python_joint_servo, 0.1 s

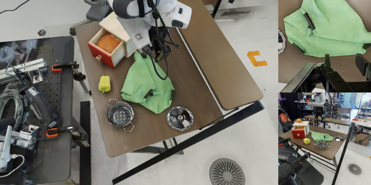R joints -8 34 19 -101 -18 133 -4, 653 101 151, 0 -3 -100, -42 91 -3, 50. Camera 564 -344 749, 4 45 -89, 100 -7 1
arm.servo_j([-0.144, 0.602, 0.338, -1.770, -0.315, 2.322, -0.074])
arm.gripper.move(0.050)

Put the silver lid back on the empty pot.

arm.servo_j([-0.184, 0.726, 0.273, -1.610, -0.261, 2.303, 0.005])
arm.gripper.move(0.045)
